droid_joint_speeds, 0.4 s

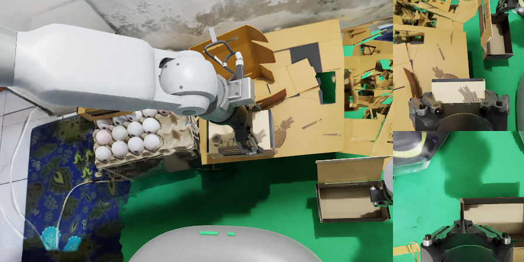R joints 11 25 -95 98 -66 27 -29, 299 -354 109, 1 1 -100, -10 99 1, 6. L joints 138 85 -72 -90 -95 29 7, 420 -88 262, 5 -27 -96, -100 -9 -3, 87. Camera 161 -203 1006, 32 33 -89, 10 -94 -32

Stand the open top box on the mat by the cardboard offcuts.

[-0.11, 0.14, -0.01, -0.20, -0.02, -0.07, 0.11, 0.98, 0.25, 0.14, -0.12, 0.26, 0.04, 0.12, -0.07, 0.13]
